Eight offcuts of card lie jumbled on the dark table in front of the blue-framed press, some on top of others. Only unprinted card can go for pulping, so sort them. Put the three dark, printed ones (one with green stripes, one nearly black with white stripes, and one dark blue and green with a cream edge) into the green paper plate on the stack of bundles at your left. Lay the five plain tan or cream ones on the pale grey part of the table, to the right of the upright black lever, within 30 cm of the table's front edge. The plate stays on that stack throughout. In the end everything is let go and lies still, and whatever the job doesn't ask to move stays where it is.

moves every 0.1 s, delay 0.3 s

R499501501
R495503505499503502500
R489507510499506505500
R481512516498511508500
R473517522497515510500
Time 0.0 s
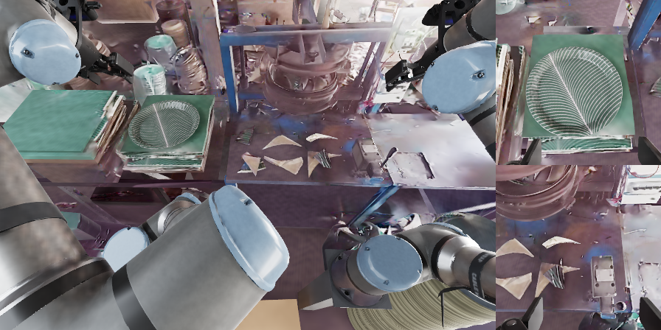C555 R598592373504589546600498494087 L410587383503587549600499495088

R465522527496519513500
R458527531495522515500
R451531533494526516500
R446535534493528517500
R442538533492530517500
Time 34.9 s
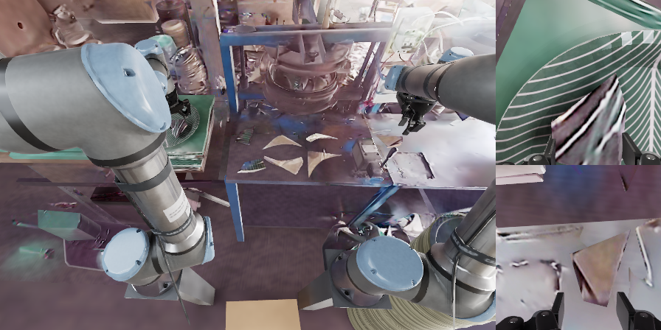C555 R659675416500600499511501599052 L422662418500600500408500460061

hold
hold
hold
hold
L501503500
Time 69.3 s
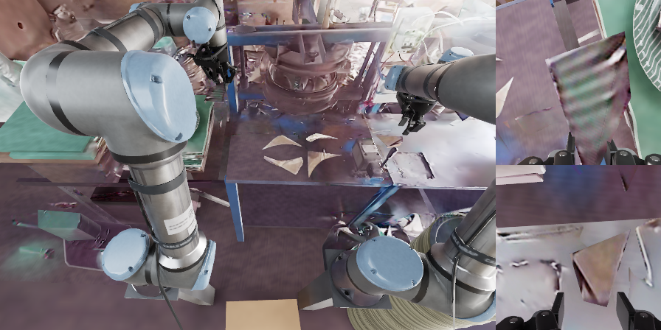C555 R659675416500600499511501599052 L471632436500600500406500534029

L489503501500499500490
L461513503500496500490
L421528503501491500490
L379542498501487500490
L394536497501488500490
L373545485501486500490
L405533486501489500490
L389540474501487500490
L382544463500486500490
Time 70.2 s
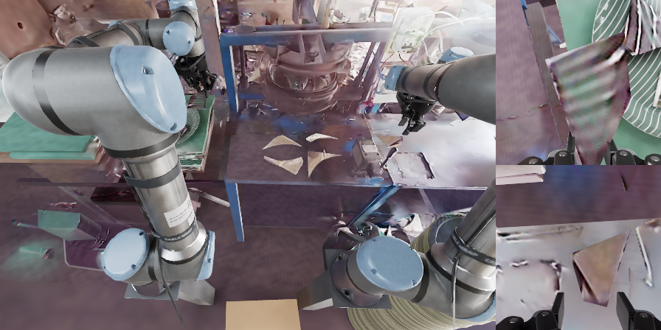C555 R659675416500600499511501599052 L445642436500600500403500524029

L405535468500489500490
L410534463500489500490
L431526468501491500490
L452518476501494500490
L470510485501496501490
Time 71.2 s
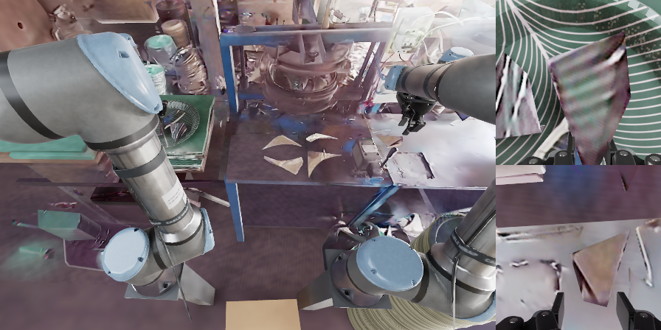C555 R659675416500600499511501599052 L402660423500600500400500506029

hold
hold
hold
hold
hold
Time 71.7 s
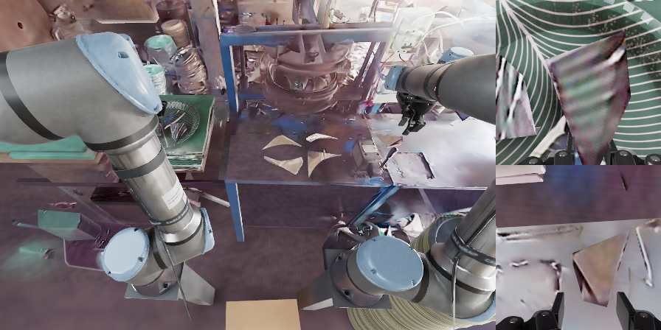C555 R659675416500600499511501599052 L401659423499600500400499506029

L501506501
L501511501
L501515500
L501518499
L501517499
L501514499
L501511500499500499516
L501508500499500499516
L501505500499500499516
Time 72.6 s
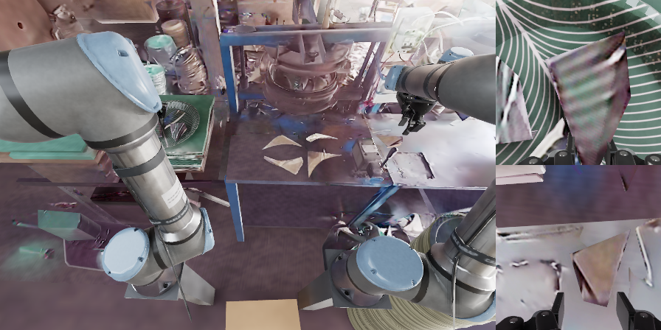C555 R659675416500600499511501599052 L401663423499600501400499506029

L501503500500500499516
L501495499500500500511
L500488499
L500472495
L499457493
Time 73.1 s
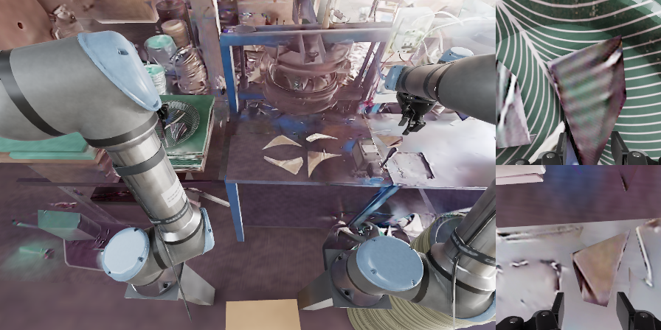C555 R659675416500600499511501599052 L401664423500600500400500506045

L499443487500500500540
L499434481500500500540
L499429474500500500540
L499427469500500500540
L499427465500500500527
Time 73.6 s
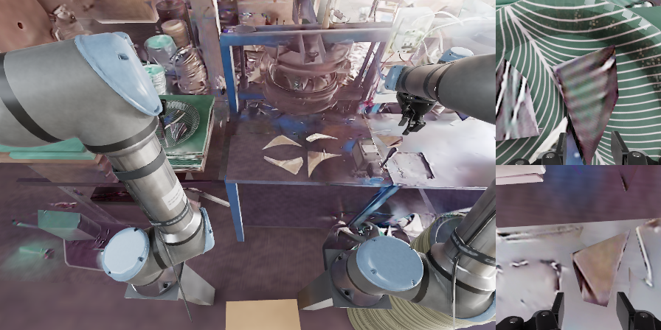C555 R659675416500600499511501599052 L401654420500600500400500506045

L498428461500500500510
L499445470
L499462479
L500478488
L500488494
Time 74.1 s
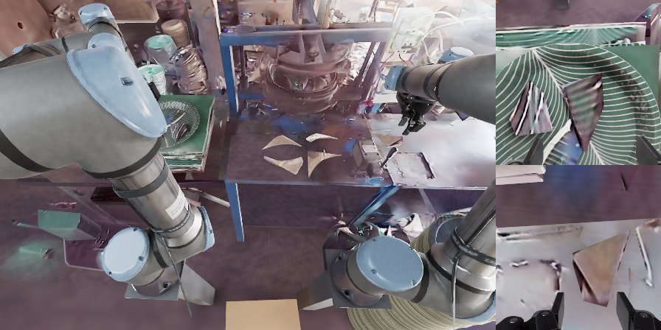C555 R659675416500600499511501599052 L400633411500600500400500506087

L500493497
L500496499
hold
hold
hold
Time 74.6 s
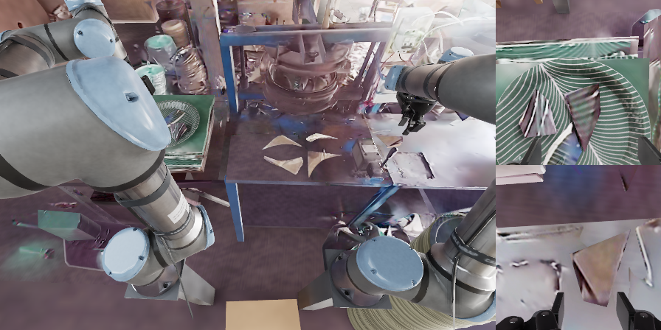C555 R659675416500600499511501599052 L400627408500600500400500506088

L500502501
L500502501
L500502501
L500502500
L500502500
L500502499
hold
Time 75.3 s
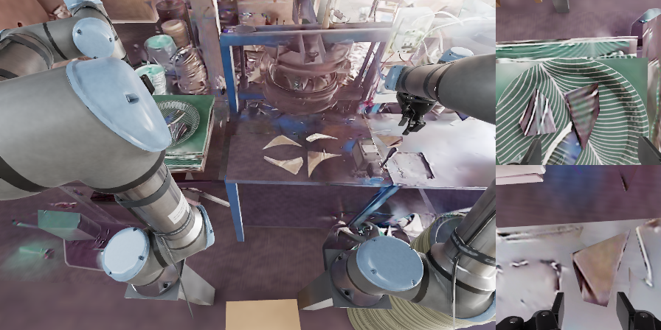C555 R659675416500600499511501599052 L400627408500600500400500506088

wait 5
R485494498
R448481491500498500500
R401466476500495500500
R361455456500493500500
R381463459500494500500
R374466442500493500500
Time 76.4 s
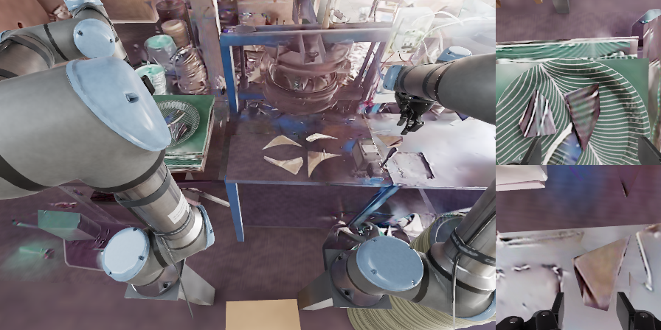C555 R652672415500600499510501599052 L400627408500600500400500506088

R411478454500495500500
R413482446500495500500
R430487451500496500500
R450491462500497500500
R468495474
